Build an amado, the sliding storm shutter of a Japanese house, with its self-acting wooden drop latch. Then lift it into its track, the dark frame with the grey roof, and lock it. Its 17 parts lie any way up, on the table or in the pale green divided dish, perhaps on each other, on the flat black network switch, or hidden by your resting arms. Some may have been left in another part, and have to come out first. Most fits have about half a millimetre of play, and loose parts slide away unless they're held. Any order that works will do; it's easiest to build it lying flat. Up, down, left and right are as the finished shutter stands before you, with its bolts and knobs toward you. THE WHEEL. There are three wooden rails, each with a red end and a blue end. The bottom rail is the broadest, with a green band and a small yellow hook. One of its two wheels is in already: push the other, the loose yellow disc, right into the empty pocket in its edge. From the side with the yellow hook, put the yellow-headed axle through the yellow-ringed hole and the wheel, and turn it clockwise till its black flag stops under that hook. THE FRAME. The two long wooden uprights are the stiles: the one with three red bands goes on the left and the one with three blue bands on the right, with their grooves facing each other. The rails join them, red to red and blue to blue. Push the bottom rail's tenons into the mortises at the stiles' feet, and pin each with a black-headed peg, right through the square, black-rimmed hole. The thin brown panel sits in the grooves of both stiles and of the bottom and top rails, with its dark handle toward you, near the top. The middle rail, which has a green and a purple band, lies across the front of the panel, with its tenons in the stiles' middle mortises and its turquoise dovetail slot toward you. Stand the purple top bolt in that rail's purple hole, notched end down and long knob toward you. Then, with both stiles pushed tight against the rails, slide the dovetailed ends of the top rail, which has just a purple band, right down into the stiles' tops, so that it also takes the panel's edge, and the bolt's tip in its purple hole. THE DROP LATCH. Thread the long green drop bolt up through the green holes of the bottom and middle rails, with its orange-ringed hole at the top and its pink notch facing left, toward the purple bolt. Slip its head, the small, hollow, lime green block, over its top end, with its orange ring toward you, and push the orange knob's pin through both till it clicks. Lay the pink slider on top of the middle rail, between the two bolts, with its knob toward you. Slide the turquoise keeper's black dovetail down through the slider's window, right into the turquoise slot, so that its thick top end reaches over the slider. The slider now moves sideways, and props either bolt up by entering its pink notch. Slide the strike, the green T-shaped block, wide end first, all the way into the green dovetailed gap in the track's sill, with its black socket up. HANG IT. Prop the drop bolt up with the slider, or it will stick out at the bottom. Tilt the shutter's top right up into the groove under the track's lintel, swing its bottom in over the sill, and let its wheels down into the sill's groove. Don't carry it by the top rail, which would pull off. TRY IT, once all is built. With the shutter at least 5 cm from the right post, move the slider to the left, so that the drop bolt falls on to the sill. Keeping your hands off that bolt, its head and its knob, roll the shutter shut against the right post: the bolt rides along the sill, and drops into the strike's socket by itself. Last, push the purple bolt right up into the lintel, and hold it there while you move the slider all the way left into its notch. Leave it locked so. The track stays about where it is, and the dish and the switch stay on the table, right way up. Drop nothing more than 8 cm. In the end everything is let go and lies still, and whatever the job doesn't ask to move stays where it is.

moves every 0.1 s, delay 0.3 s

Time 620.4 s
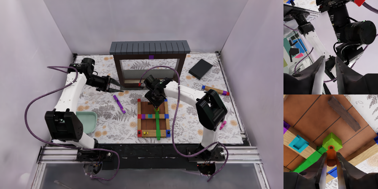C559 R513725363481596519571501571015 L470675360577563508529455584018

R500506501
R500505504
R500504507
R499503510
R499502512
R499501514
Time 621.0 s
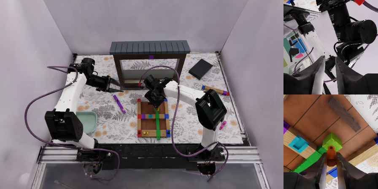C559 R513725363481597518571501571015 L470675360577563508529455584018

R499500516503500501490
R499499515504500501490
R499497513504500501490
R499494510
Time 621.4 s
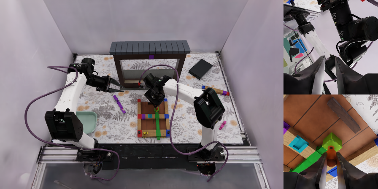C559 R513726364481597515571503571015 L470675360577563508529455584018

R499492508
R500493506
R501494503
R501495501
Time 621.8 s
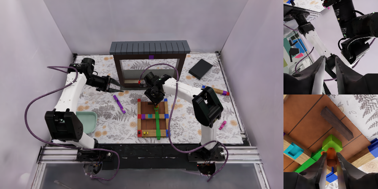C559 R512726368480597517571502571015 L470675360577563508529455584018

R501495501
R501495501
R501495501
R501496500
R502497499
R502497498
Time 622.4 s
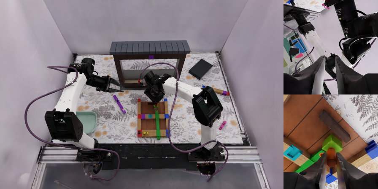C559 R512726369480596518570502571015 L470675360577563508529455584018

R502497498
R501497498
R501497498
R500497499
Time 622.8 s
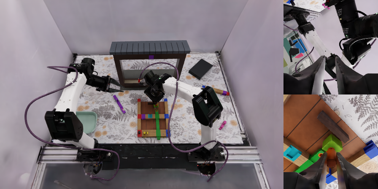C559 R512726369480596518571501571015 L470675360577563508529455584018

R500498499
R500497499
R500497500
R500498500
